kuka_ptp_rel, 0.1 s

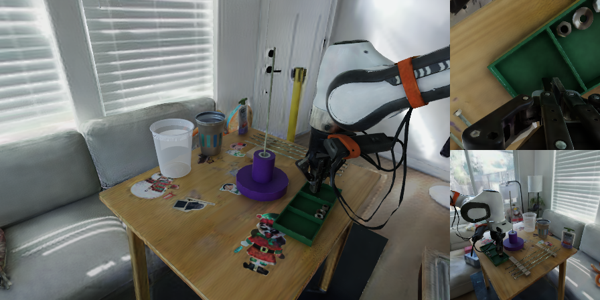R joints 122 26 -132 -142 23 123 19, 431 -56 23, 0 0 -100, 69 72 0, 7. Camera 380 534 424, 41 -77 -48, -88 -48 2

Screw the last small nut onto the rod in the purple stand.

PTP_REL {A1 0.65, A2 0.36, A3 -1.24, A4 1.48, A5 -0.57, A6 -1.97, A7 -3.78}
GRIP(0.1)
